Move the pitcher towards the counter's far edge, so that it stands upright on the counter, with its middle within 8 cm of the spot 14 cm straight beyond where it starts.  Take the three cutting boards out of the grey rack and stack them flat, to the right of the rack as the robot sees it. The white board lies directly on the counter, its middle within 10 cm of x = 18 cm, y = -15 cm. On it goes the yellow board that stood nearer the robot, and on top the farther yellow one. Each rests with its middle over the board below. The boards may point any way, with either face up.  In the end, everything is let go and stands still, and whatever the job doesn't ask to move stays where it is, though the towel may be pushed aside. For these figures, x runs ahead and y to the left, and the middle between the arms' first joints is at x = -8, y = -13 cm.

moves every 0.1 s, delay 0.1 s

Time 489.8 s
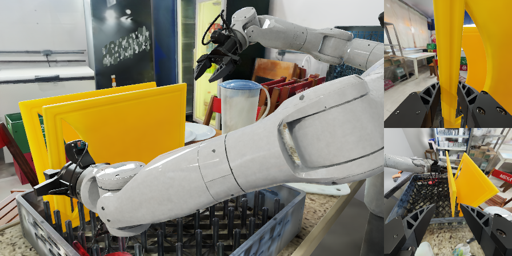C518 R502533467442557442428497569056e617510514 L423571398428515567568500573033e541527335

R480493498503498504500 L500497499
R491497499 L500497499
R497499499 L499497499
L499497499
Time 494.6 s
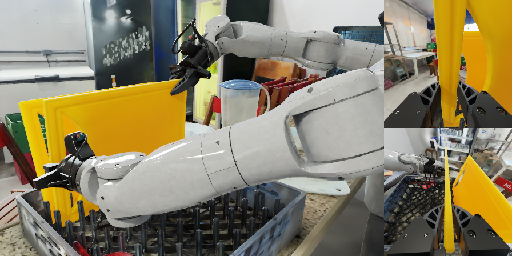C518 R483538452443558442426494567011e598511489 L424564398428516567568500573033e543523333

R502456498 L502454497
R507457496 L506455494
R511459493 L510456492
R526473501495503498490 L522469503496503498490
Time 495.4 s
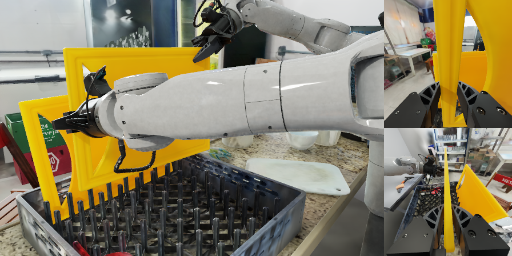C518 R504521454441555441435511575011e614506509 L441545403437532571575503566033e555510325

R547502518489507495490e546514540 L538494527490508495490
R547503519489507496490e551508535 L538495528490508496490
R548505519489508496490 L538496529489508496490
R549508519488508497490 L539498529489508496490
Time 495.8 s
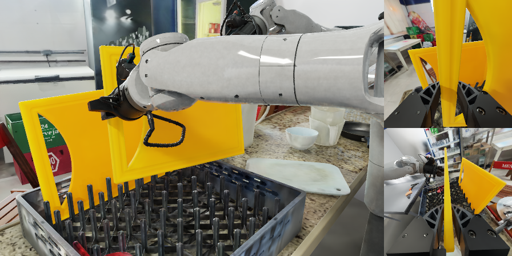C518 R523524461439550439445530578011e634513524 L457544413449549570583506556033e558507324

R549510519488508498490 L539498530489508497490
R549512519488508498490e566506516 L539500531489508497490
R549513519488508498490e569503509 L539500533489509498490
R550515519488508499490 L540502534489509498490
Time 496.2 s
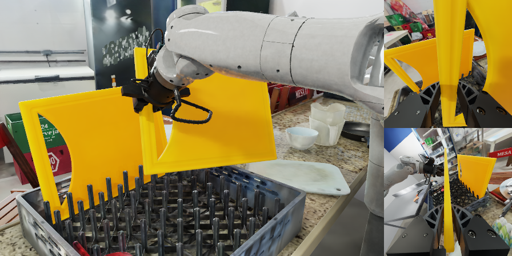C518 R544529468434542437456546577011e659520531 L473545425459564565589511545033e555509326

R551517518488509499490 L539503535489509499490
R551520517487509500490 L540505537489509500490
R551522517487509501490 L539506538489510500490
R551525516486510501490 L540507539489511500490
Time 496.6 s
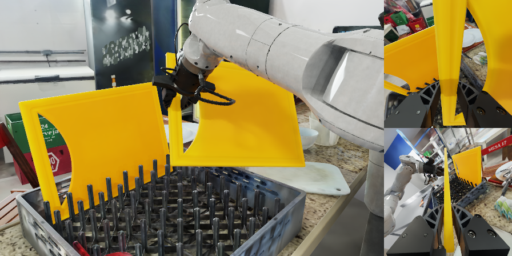C518 R565538475427531439465559572011e688524526 L489546438467573559594517531033e548509331

R551528514486510500490 L542516540484510500490e493422536
R549532514486511500490 L541524543479511503490e497402554
R547534514487512501490 L539526547477512506490e499401571
R544536510487512501490 L536530544478513505490e501423577
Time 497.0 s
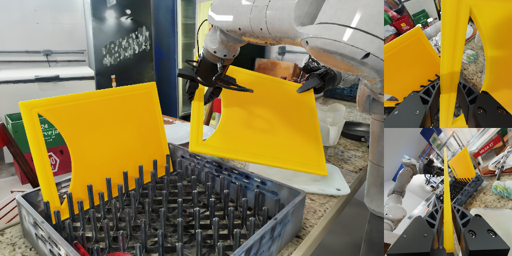C518 R585550480418518446473571565012e713524510 L504549454473583550596523515033e546489345

R540534504486511502490 L533526536483512503490
R535530499486512503490 L529522534486512503490
R532529496486512503490 L527521535488513503490e509471564
R528527492487513502490 L525523535489513502490e512477564
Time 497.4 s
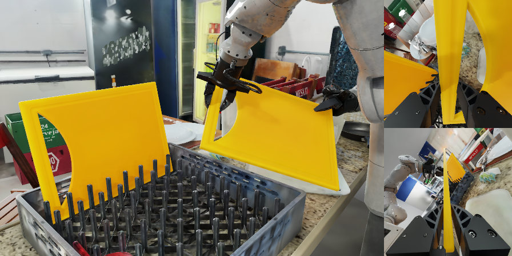C518 R600564481409506459481581556012e724518497 L516557469476590537595529492033e547471372

R525526489488513502490 L524525533489513502490
R523523487489514501490 L523527534490514501490
R521522487489514500490 L524529534490515500490
R518521486488514500490 L524533533490514498490e506507557
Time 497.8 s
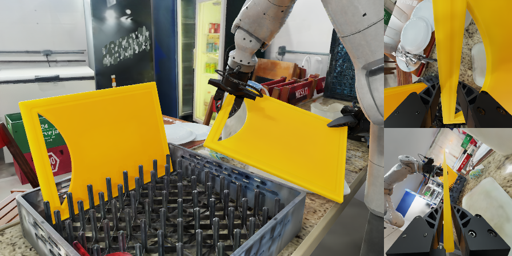C518 R610576477402501478490587548012e724515496 L526566482481594528591528469033e550468395

R517521486489514499490 L525536532491514497490e508512557
R516519486489513497490 L526541530490513497490
R516518488488512497490 L527544529490513496490
R515517491487512496490 L529547529489512494490
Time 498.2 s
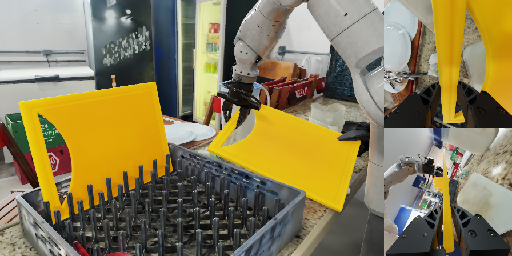C518 R617585473400503499503593536012e722519500 L535581496489598518583519448033e553475417

R514516492487511495490 L529549527488511494490
R513513496488509495490 L529549525489510494490
R512512498488508495490e502505498 L528549521488509494490
R507509499492505498490e502506498 L520537514492505495490
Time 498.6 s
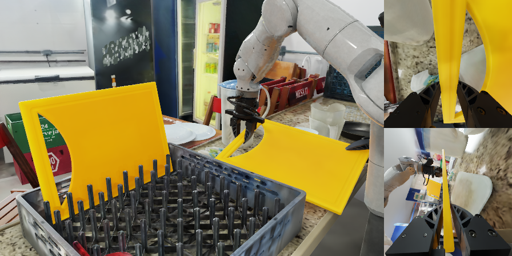C518 R624592471402513512515597518013e719523505 L546599506499600502575502434033e556489435

R502507499496503500490 L512526508496502497490
R498505500 L505516502
R498505499e499508501 L503513500
R498502499e504503495 L502508500
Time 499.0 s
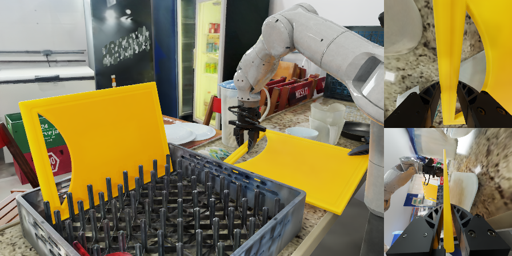C518 R625596471402514514516598515011e718526506 L548606508501600499574498433033e558498442

L502504500
R498498501 L502502500e496502498
R498498501 L502502500
R498498501 L502502500
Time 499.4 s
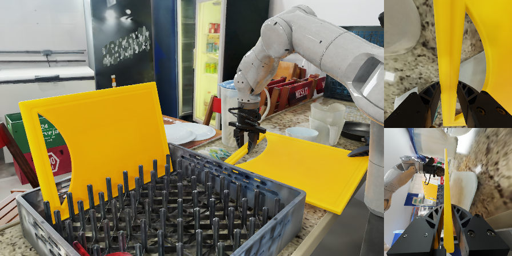C518 R625596471402514514516598515011e719527505 L548607508501600498574498432033e557499442

R499498501 L502502500
R499498501 L502501500
R498498501 L502501500
R498498501 L502501500
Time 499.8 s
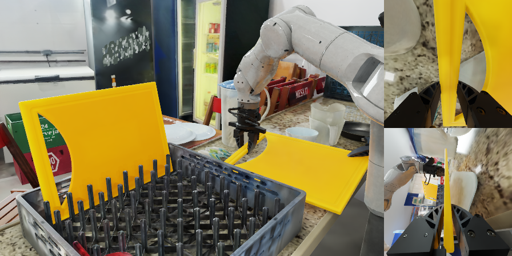C518 R625596471402514514516598514011e719527505 L548607508501600498574498433033e557499442

R499498501 L502502500
R499498501 L502502499
R499498501 L502501499
R499498501 L502501499
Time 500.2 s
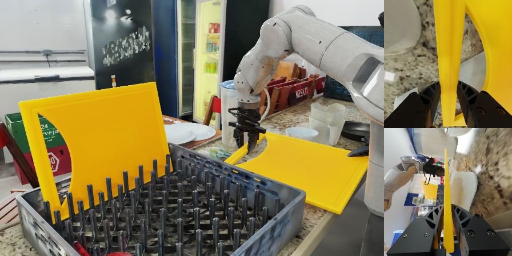C518 R625596471402514514516598514011e719527505 L548607508501600499574498433033e557499442

R499498500 L502500499500500500514
R499498500 L502499499500500500513
R498498501e508497490 L501491500500500500512
R499498501e510496487 L496484501
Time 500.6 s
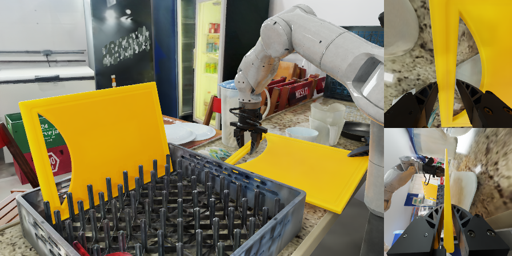C518 R624596471402514514516598514011e719526505 L550605507502600498574497432045e557497441

R499499500503500498514 L493471495500500501505
R498500499506500496511 L490461488
R497501497508500494524e508493488 L484457480501498502505e491467472
R496500495510499493516e512492483 L478459476502497503500e490466467
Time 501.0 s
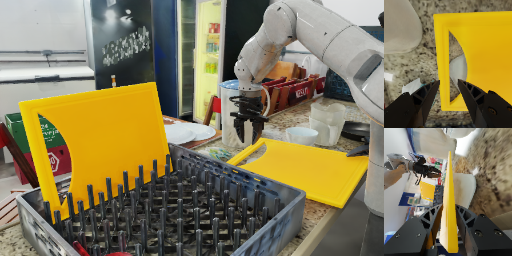C518 R624598470403520515523595522030e721525503 L548592502502600497574497432051e557488435

R496500498510500493524 L465470469504492506506
R496499497511500493517 L454480466506488510500
R497499496509499493523e510493483 L449487462504485511500
R498499496507498494515e517489472 L450490462502485511500
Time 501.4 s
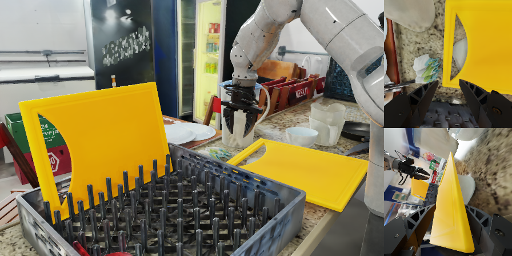C518 R623599469406529517534587535062e723522499 L534583489492600503582508444057e553477422

R507500511506501497507 L451492463500484511500e502485480
R514499517503500499500 L453492464499484511500e508486488
R518501519e510473471 L452492464498484512500
R519501521e510475469 L453493464497484511500
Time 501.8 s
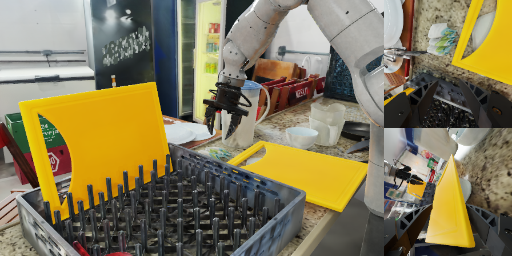C518 R627599474407531518536585538071e727515491 L516580475477597499591521464057e553472414

R521498526 L453494463497483509500e506495498
R520495525 L453494463498482508500e508495502
R517496520 L449491462500482509500
R513496515 L448492460501482507500
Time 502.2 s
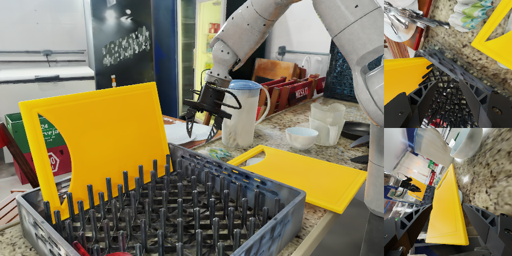C518 R633597483407530519536585539070e728507483 L500578462470595491594529484057e554470413

R508498507 L449494459505483504500e492500487
R504501502 L450495460508483504500e492499484
R502502499 L451493460510485504500
R502502499 L454494464513488503500
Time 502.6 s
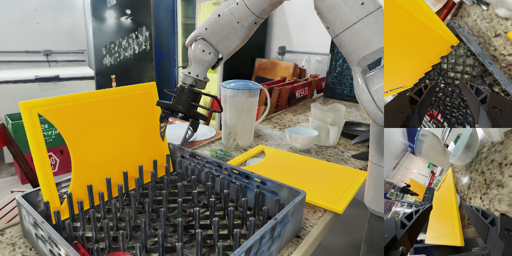C518 R636596486407530520536584540070e728503481 L482575448467594493594533510057e551470406

R502502499 L458495465515489503500
R502502499 L461496468516490503500
R502501500 L465497470516491503500
L466498470516492504500
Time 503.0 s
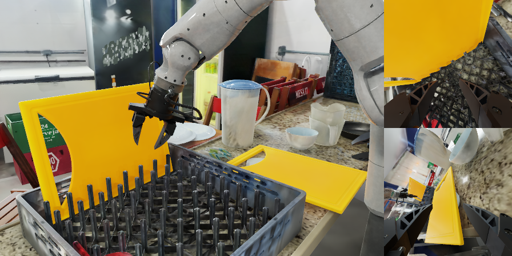C518 R636596486407531520536584540070e728503480 L464573436463592513589531532057e544471388

L468498472516493504500
L470499472516493504500
L469498473516493505500
L469499473516494505500
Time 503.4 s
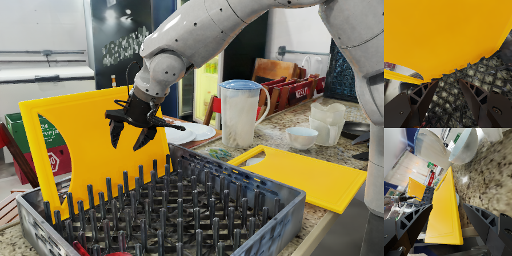C518 R636596486407531520537584540070e728503480 L452571427456584532584526547057e541476373

L469499473516494505500
L470500472516493504500
L470500473516493504500
L469501473516493505500
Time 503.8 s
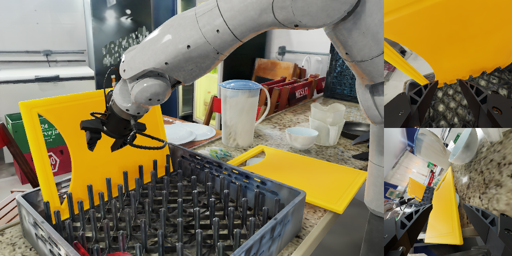C518 R636596486407531520537584540070e728503480 L440568419448570549579518558057e538484360

L468502472516492504500
L467502471515492503500
L466502472515492503500
L465502471515492502500
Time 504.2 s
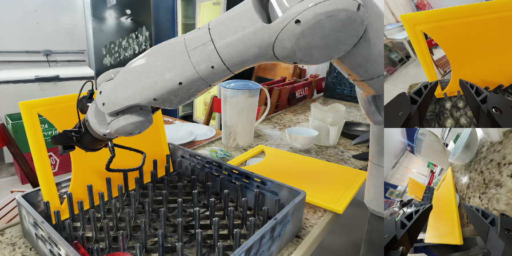C518 R636596486407531519537584540070e728503480 L426565411439552559572507569057e536495352

L474506476510494500500
L483508481505495500500
L492508489501497500500
L497508493
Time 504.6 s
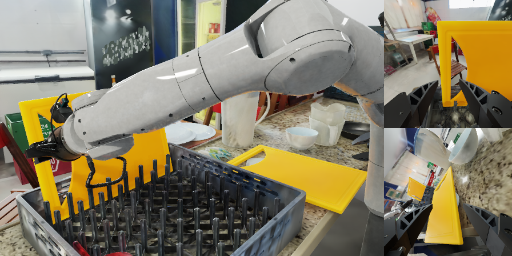C518 R636596486407531519537584540070e728503480 L418565405435544561568500573057e533502351

L499505495
L499504495
L499504495
L499505495
L500504496
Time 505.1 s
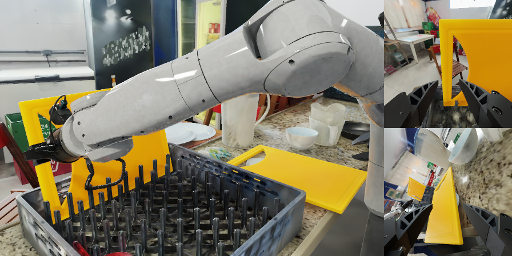C518 R636596486407531519537584540070e728503480 L418566405434545561568500573057e533503351

L500503497
L500502499
hold
hold
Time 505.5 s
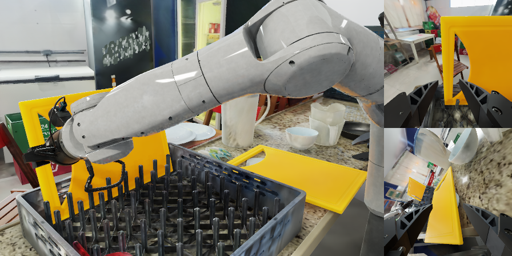C518 R636596486407531519537584540070e728503480 L418567404434545560568500574057e533503351

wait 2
R494498499501498501500 L496502503
R488495498502496502500 L492505507
R475489496504491504488 L486512515
R464485494506487506488 L480517520
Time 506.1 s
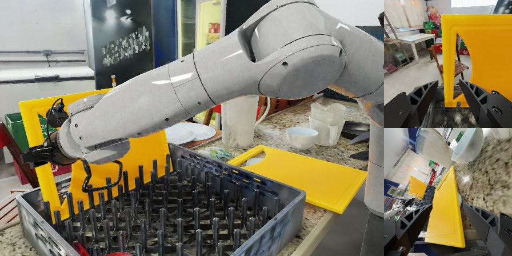C518 R632595485405529514532583545065e728505482 L414567407434544560567500574057e530506356

R458482493507484507491 L481520520499501499496
R457481493507484507500 L484520517
R456480494508484507500 L489517512499501500491
R455479493509484507500 L492513510499501500492
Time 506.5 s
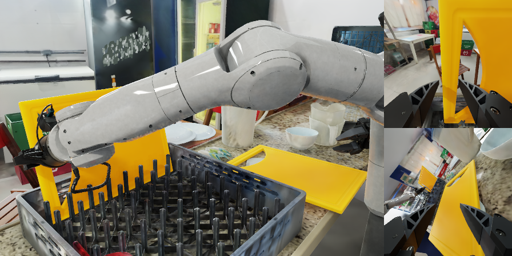C518 R615588482402520495513580558056e726512490 L407573414434544561568499574051e525512366

R454479493510485507500 L496508505499500500460
R454479493510485506500 L500504503499500500460
R452478492511485505500 L500501501500500500468
R450477493512485505500 L500501500500500500469
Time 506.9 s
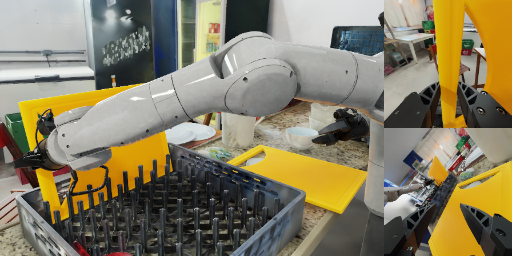C518 R596581480404516476495571570056e720521503 L406574415434545561568500574033e523515369

R450476492513486505500 L503500498502500502469
R449476493514487504500 L506498495504500504490
R449476492514488503500 L509497492506500506490
R448475493515488503500 L511496490507500507490
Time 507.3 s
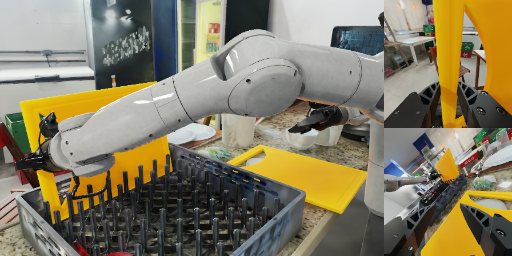C518 R575572477409519462478556580056e705528517 L408574413432537563568500574033e525514365

R449475493515488503500 L512497489508500508490
R448475494515489503500 L512497489508500508490
R448475495516489502500 L511496490508500508490
R448474495516489502500 L510495492507500509490
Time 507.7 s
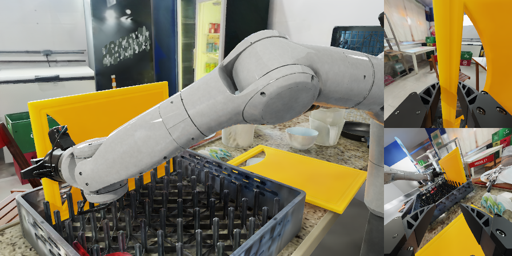C518 R555564475416527453463537585056e682527528 L413572409428522566568500574033e527516357

R447473495516490502500 L509496494507500509490
R448474494515490502500 L508497495508500509490
R448473495515490502500 L506499496507500508490
R447474497516490502500 L504500496505500506490e497508505
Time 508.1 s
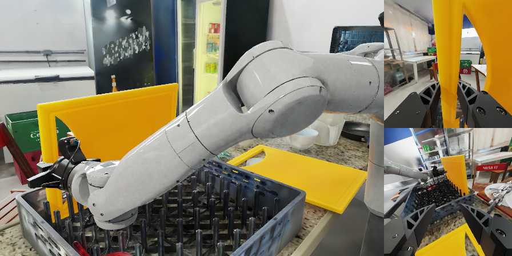C518 R534554474423537448450517585056e658520531 L416571407426506567567501574033e528519355

R447472496516490503500 L501499498503500503490e497503506
R447473496515490502500
R447473497515490502500 L499498500
R447472498515490502500e443479468 L500498500
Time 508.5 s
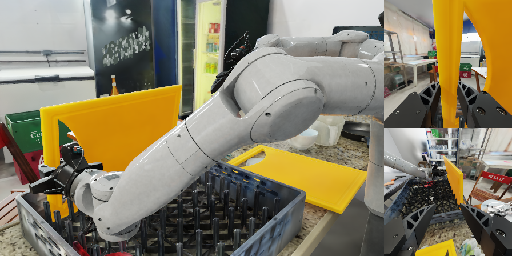C518 R513543473430547446437497578056e635511524 L416572406426502567567500574033e527520356

R452475498514491502500e448483465 L500497500
R455476497512492503500 L500498500
R469483498508494502500 L499498501
R480490499505497501500
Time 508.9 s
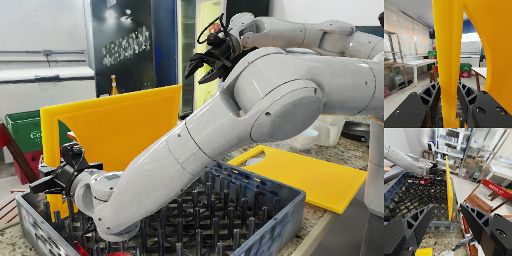C518 R496535472436554446428483567056e617505512 L416572406426502567567501574033e527520356

R490496501
R497499499
hold
hold
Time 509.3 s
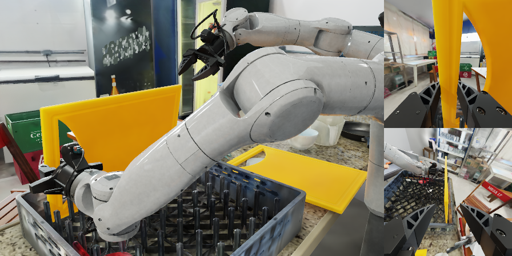C518 R494534472436555446428481566056e613504508 L416571406426502568568501574033e527520356

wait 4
R497502497
R494505495
R487513488500500500494
R482519483500500499494
R479522479500500499488
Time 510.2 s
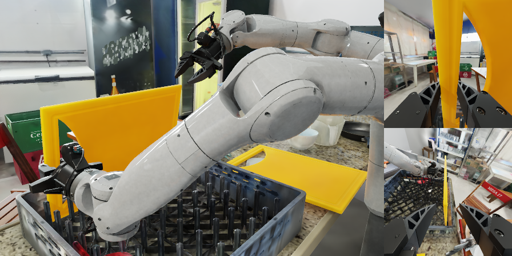C518 R489538469436555447428481567051e609506504 L416571406426502568568501574033e527520356

R478520480500500500490
R479520481500500500486
R479519482500500499490
R485514486499499499491
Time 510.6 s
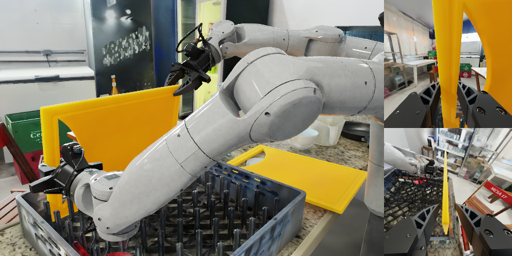C518 R480546462436556447428481567033e601511495 L416571406426502568568501574033e527520356

R490509490
R495505497500501500469
R499502498500500500471
R500500500500500500486
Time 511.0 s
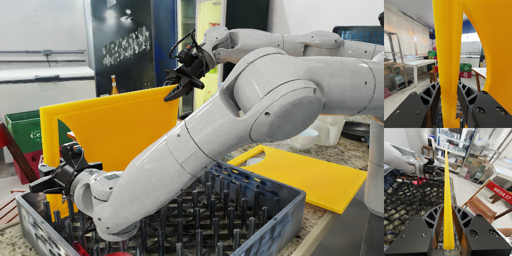C518 R478548459436555446428481566013e597514488 L416571406426502567567501574033e527520356

R499499502500501500490 L502501500
R499499501500500500490 L502501500
R499499501500500500490
hold
